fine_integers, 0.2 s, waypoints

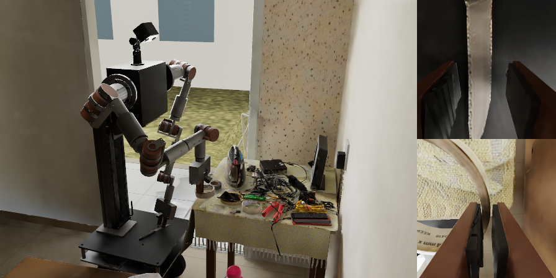R 391 -275 81, -1 -1 -100, -2 -100 1, 7. L -7 93 -408, -15 -31 -94, -91 42 1, 32. Camera 933 -1683 876, -32 88 -34, 94 34 0
39067,-27451,8094,31334,-367,-108,652,-700,9294,-40798,15277,-23866,2620,3210

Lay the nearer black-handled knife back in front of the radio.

39070,-27459,8106,31330,-372,-105,0,-719,9326,-41000,15319,-23819,2651,3022
